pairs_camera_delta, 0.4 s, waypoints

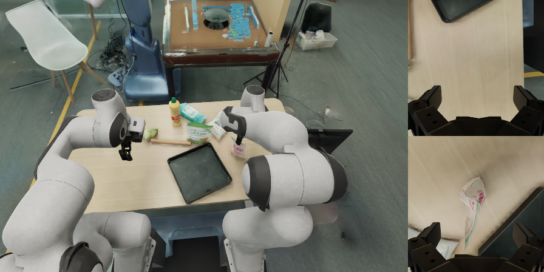R 190 4 1097, -2 55 83, -40 76 -51, 85. L -308 58 923, -2 56 83, -1 83 -56, 85. Camera 1111, 2 -56 -83

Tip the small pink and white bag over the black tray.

R: position x=+0 y=+0 z=+7 rotation rx=-0.5 ry=+0.6 rz=+0.8
